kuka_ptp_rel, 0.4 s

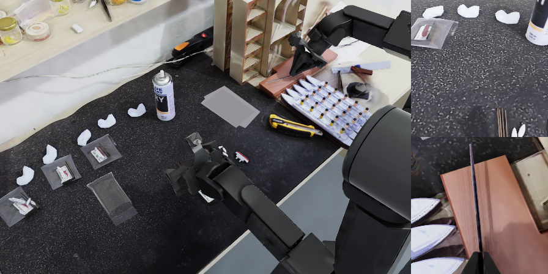R joints -35 37 28 -57 -34 66 39, 484 -272 58, 23 57 -79, 91 -41 -3, 4. L joints -5 -6 0 104 6 1 -32, 438 223 95, 92 -1 -40, -1 -100 0, 99. Camera -66 626 920, 48 -45 -75, -69 -72 0

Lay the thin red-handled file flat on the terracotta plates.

R: PTP_REL {A1 0.23, A2 0.14, A3 0.00, A4 -0.21, A5 0.57, A6 -0.11, A7 -0.93}
R: GRIP(0.0)
